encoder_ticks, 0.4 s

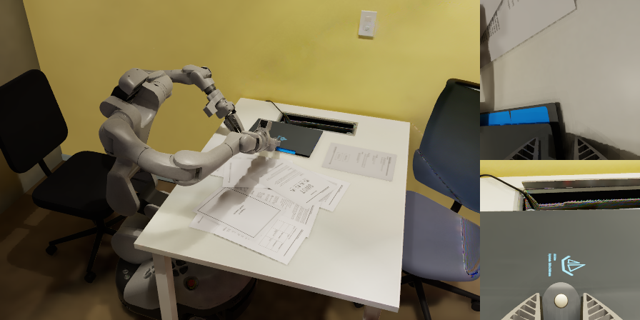R joints 11 -18 -91 -94 76 -26 10, 465 340 45, 8 87 -49, 100 -9 1, 30. L joints 143 22 -77 -149 9 -24 -56, 289 380 25, 68 -20 -71, -68 20 -71, 24. Camera 932 -1404 1175, -28 78 -56, 94 34 0
2177,1845,1011,981,2914,1754,2157,30,3680,2300,1171,355,2152,1770,1415,24

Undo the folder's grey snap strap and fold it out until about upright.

2018,1751,1001,974,2794,2034,2210,23,3680,2300,1171,355,2152,1770,1415,26
